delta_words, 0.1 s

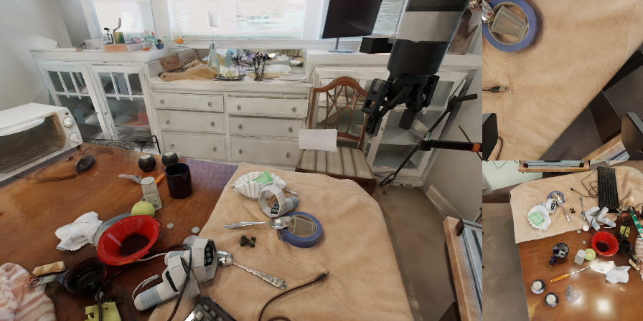R 287 187 423, -2 100 1, 93 2 37, 85. Camera 511, -1 52 86, 100 1 0

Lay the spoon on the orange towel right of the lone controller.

R left 59 down 19 away 25 ccw 21 tipright 1
